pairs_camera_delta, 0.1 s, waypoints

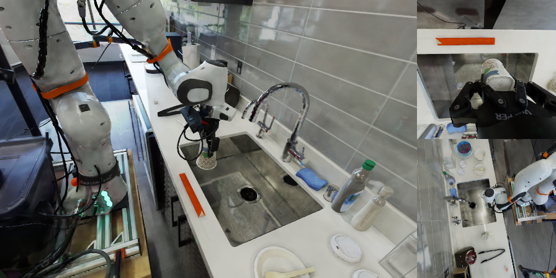R -6 43 832, -9 81 58, -38 -57 73, 69. Camera 803, 6 -82 -57

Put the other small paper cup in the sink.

position x=+33 y=+46 z=-27 rotation rx=-0.7 ry=-0.2 rz=-2.0 grip=-1
